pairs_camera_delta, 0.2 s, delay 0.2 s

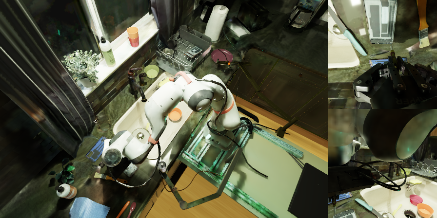R -324 284 1100, -32 24 92, -64 66 -39, 19. Camera 1182, 0 -52 -85

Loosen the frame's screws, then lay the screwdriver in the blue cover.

position x=+7 y=+4 z=+8 rotation rx=+0.1 ry=+0.1 rz=-1.7 grip=-19
